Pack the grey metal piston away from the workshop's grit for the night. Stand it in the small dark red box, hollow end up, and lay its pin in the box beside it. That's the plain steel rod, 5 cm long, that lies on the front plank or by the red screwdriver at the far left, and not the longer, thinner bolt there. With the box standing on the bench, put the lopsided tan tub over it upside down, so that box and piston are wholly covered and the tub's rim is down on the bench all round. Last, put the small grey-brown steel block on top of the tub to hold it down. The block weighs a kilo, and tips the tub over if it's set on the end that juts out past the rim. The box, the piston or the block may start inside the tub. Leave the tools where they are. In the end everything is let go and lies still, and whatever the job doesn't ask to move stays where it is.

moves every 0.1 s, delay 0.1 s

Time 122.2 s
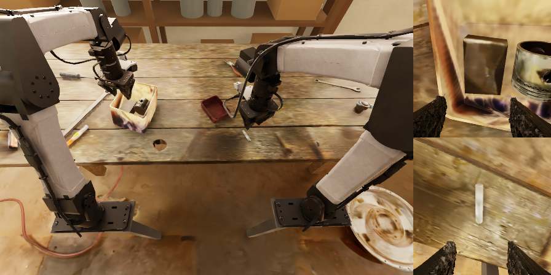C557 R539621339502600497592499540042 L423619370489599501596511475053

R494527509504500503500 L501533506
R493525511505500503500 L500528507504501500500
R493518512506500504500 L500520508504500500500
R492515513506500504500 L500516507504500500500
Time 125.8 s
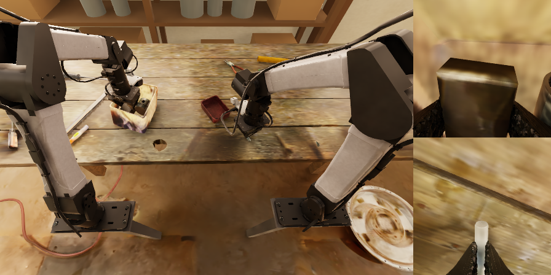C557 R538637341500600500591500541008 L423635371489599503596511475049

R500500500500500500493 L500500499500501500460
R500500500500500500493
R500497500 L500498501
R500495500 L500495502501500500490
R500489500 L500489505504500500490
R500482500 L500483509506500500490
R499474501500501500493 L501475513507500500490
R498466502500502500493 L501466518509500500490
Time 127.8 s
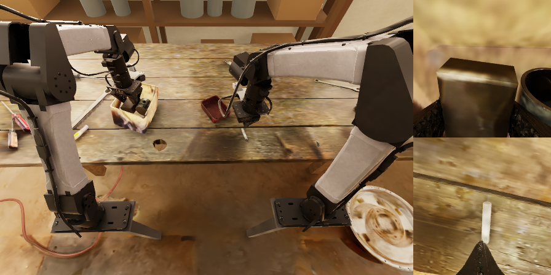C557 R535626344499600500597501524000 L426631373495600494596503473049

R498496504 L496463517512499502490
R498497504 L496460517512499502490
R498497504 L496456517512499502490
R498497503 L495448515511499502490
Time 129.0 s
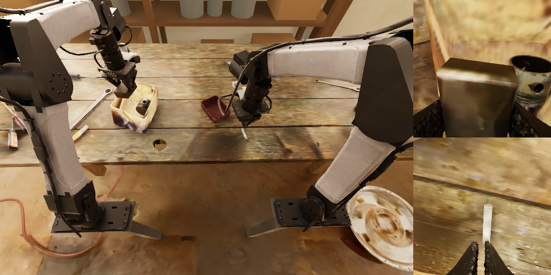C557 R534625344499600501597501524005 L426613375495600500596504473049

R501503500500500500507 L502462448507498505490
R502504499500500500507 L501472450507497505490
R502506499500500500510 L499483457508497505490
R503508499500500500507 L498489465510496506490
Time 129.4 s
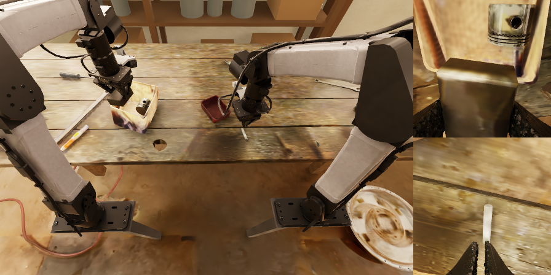C557 R534625345498600502597501524010 L429607357495600499596505471049

R504510498499501500511 L498497471512496506490
R505512496499501499508 L498501474513496506490
R506515494498501499511 L498507477513496505490
R506516494498501499508 L497510479513496505490
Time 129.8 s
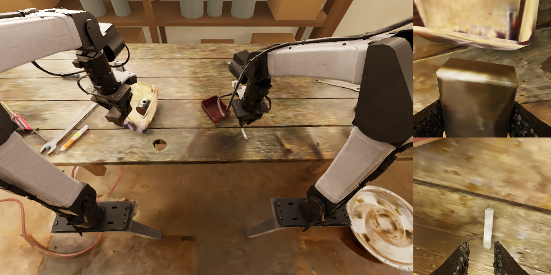C557 R534626345498600503597501525023 L431611343493600499595507471049

R506516495498501499509 L497513483513496505490
R505517495498501499506 L497516486513496505490
R505519495498501499507 L497517493513496505490
R505520495 L496518500513496504490
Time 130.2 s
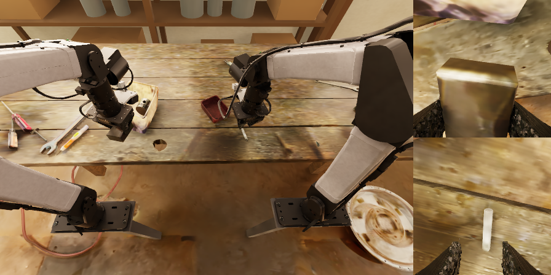C557 R534628345498600503597501525035 L431619331491600501595509471049

R505519495497501499500 L495509508512496504490
R505519495497501499500 L495508515512496504490
R505520494497501498500 L495506519512496504490
R506520494496501498500 L495507518511497504490
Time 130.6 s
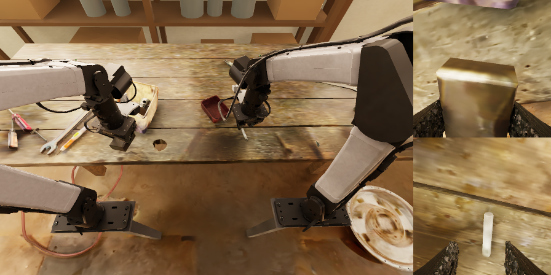C557 R534629345497600503597502525038 L431626329491600503596510472049

R506520494496501498500 L494508516510497504490
R506519494497501498500 L493508514508497504490
R506519494497501498500 L493508513507497505490
R506518493497501498500 L493506514506497505490
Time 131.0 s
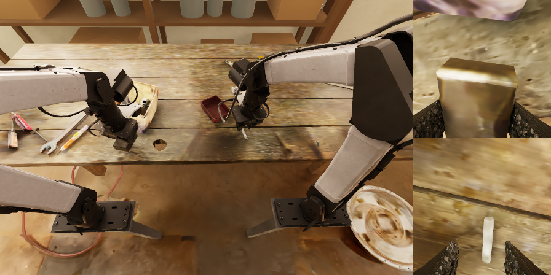C557 R534631345498600503597502525038 L432629330491599506596510473049

R506518494497501498500 L493506514506497505490
R506518493496501498500 L492506514506497505490
R506517493496501498500 L492505513506497505490
R506517493496501498500 L492504512506497505490
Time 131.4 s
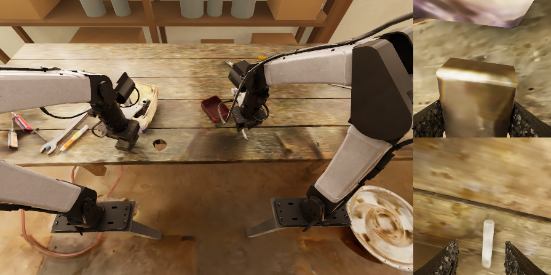C557 R534633345498600503597502525038 L432632331491599506596510473049

R506516493497501498500 L492503511506497505490
R506516493496501498500 L492501511506497505490
R506515492496501498500 L492500510505498505490
R506514493496501498500 L492500510505498505490
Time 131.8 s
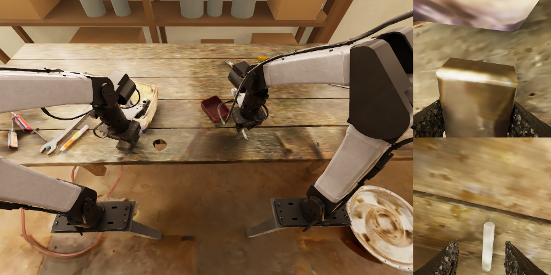C557 R534633345498600503597502525038 L432633331491599507596510473049

R506513493497501498500 L492499510505498505490
R506513493497501498500 L492499510505498505490
R505511494497501499500 L492499508505498504490
R504507496 L494499506504498503490
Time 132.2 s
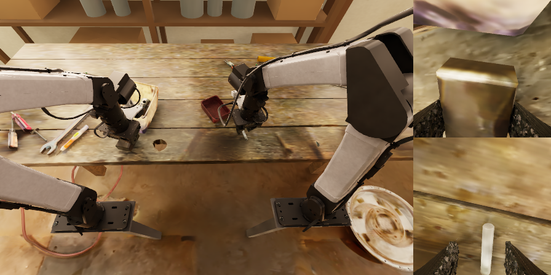C557 R535636343499600501597501525038 L431633333489599509596513474049

R502503499 L496499504502498502490
L497499502
L499498502
L500499502
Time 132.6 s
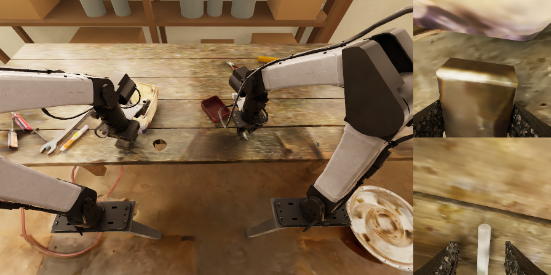C557 R535637344499600501597501524038 L430633333487599511596515475049

L500499501
L500499502
L500500501
L500501501499500500490
R500500499499501499500 L500504500497500499490
R501501499 L500506499495500499490
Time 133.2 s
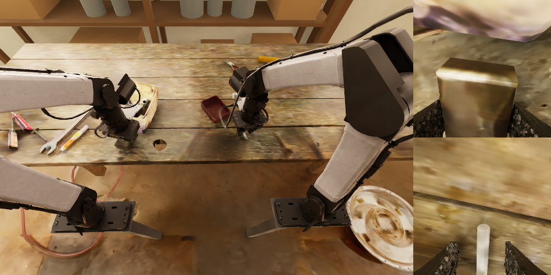C557 R536637344499600501597501524038 L430634333487599510596515475049

R501502498 L500507498494501498490
R501502498 L502506499494501497490
R501502498 L504503500495502496490
R501502498498501499500 L504504499495502497490
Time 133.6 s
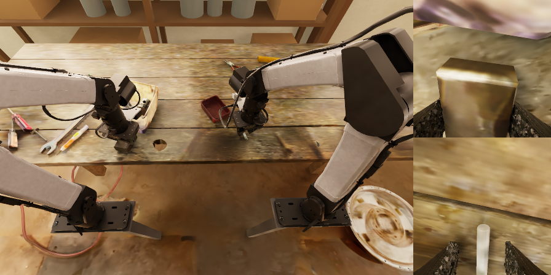C557 R536637343499600501597501524038 L429636333486599506596514477049

R501502498 L505503499496502497490
R501502498 L505503499497502497490
L505503499497502497490
L505503499497503497490
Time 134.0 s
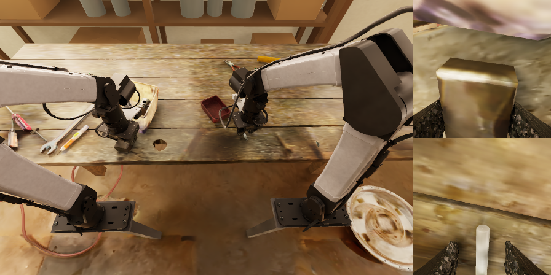C557 R536638343499600500597500524038 L429636333487599504596514477049

L505503499498503498490
L504503499498502498490
L504503499498502498490
L504502499
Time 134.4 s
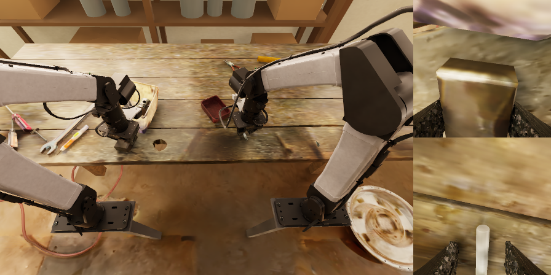C557 R536638343499600500597500524038 L429636333487599503596513475049

L503502498
L502502497
L502502497
L502502497
R501500499499501499462 L502502497499500499514
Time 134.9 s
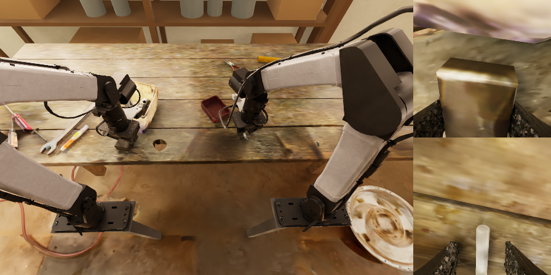C557 R536638343499600500597500524038 L429636333488599503596513474049

R501500499499501499462 L502502497499500499512
R501500499499501499484 L502502497499500499510
R500500499499500499493 L500502496
R500500499499500499493 L498502495
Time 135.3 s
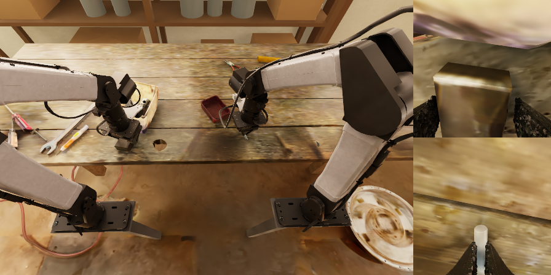C557 R536638343500600500597500523008 L430636334490599504596511475060

R500500499499500499493 L497502495
R500495499 L497498496
R500489499 L497494496
R499477500499501500493 L497485498499500502500
R497466501 L496475499
R494461504501507501493 L496465501
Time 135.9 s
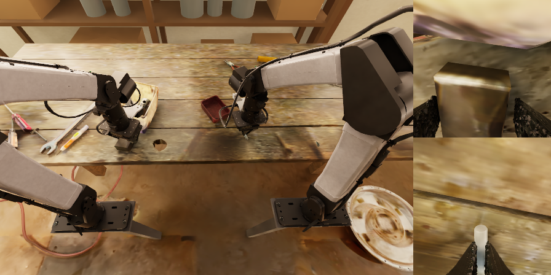C557 R536636343500600499597500523008 L430635335490599504596511475059

R493460505501512501493 L496458500499499501500
R491467507501518501493 L496458501498499500500
R489474509500523500493 L497460501497499499500
R487481510500526500493 L498467506495500497500
